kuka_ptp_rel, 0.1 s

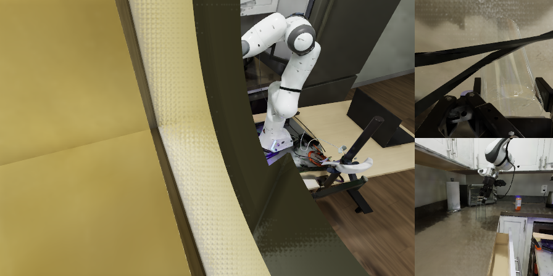R joints -10 -12 -6 -142 28 138 -78, 488 -87 357, 26 26 -93, -69 73 1, 65. Camera 581 812 1088, -15 -69 -71, -98 21 0

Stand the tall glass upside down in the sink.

PTP_REL {A1 1.61, A2 -0.33, A3 2.00, A4 -0.36, A5 0.16, A6 0.85, A7 2.32}
GRIP(24.5)
